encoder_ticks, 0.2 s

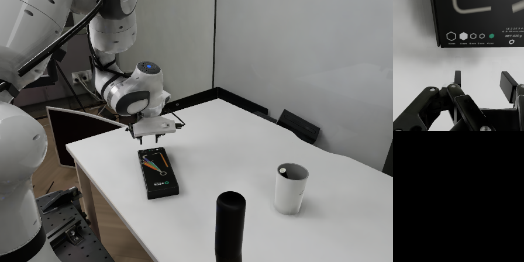R joints 19 40 18 -119 30 176 -63, 517 381 44, 15 35 -93, -91 42 2, 49. Camera -14 -527 630, 57 68 -47, 77 -64 0
2269,2506,2250,699,2392,4053,1326,49

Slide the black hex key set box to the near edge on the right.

2261,2532,2252,692,2386,4084,1303,50
